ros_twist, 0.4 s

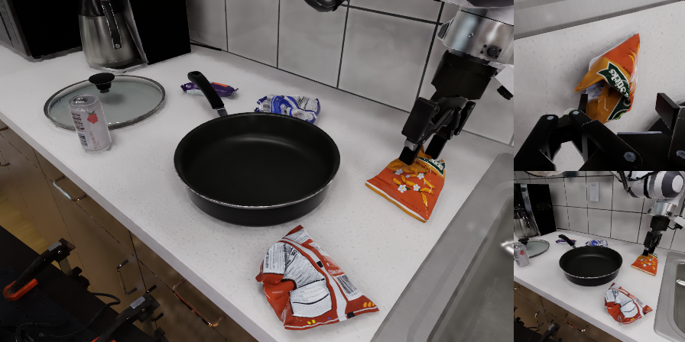R 601 -365 70, -24 13 -96, -91 33 27, 76. Camera 37 -425 423, 67 44 -60, 55 -83 0

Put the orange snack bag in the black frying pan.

twist: {linear: {x: -0.006, y: 0.002, z: -0.029}, angular: {x: -0.01, y: 0.01, z: -0.01}}
gripper: {position: 0.076}
